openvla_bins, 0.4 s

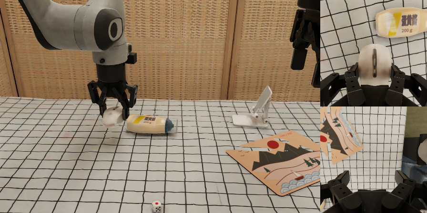R 250 -55 518, -2 91 42, -3 41 -91, 85. L -127 19 854, 0 89 45, 97 11 -23, 53. Camera 486, 0 -90 -44

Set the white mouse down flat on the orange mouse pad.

128 128 128 128 128 128 255 164 131 123 128 141 135 39
